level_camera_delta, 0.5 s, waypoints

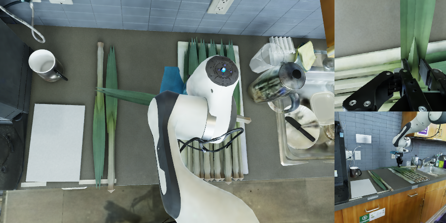R 166 753 157, 0 100 -1, 18 1 98, 23. Camera 998, 14 97 18, 99 -14 0

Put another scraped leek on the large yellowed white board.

R569498487502579500478
